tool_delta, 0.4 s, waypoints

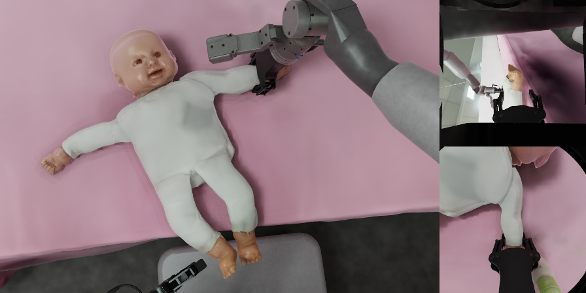R 72 999 350, -29 96 -4, -13 0 99, 43. L -43 983 -24, 80 21 57, -20 98 -8, 71. Camera 1018, 0 98 20, 100 0 0

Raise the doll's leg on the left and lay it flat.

R500500500500500500493 L502506506501501503501
